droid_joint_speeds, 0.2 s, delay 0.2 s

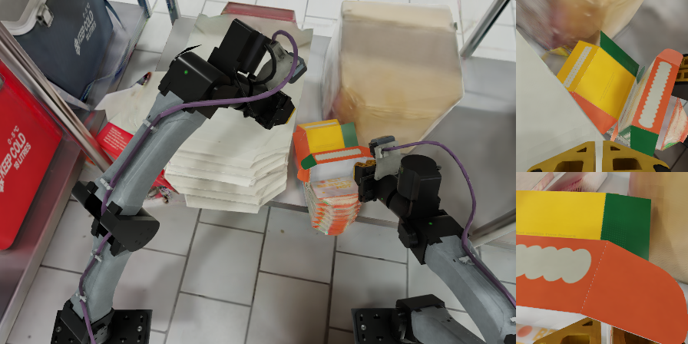R joints 9 62 29 0 -11 -1, 326 -247 150, 79 32 -52, 32 -94 -8, 1. L joints -41 134 156 -73 19 -2, 379 -73 287, 24 -64 -73, -76 -59 28, 0. Camera -34 -18 875, 43 0 -90, -1 -100 0

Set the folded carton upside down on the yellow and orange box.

[-0.08, -0.31, -0.27, 0.38, -0.07, -0.03, 1.00, 0.00, 0.00, 0.00, 0.00, 0.00, 0.00, 1.00]
